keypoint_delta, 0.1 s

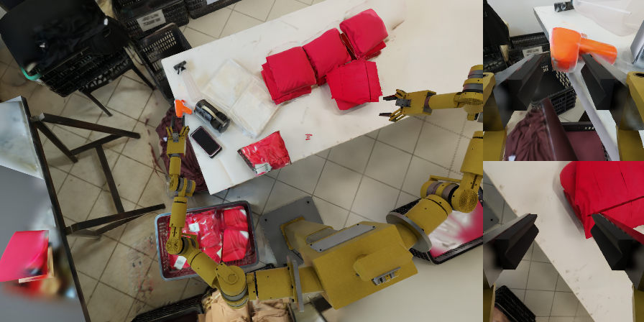R 610 1129 428, -21 94 29, 20 -25 95, 58. L -335 1360 455, -6 35 94, 100 0 6, 41. Camera 1378, -1 99 17, 100 1 0

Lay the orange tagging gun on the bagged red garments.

R500500500499501496501499504 L499506513496501500505501500
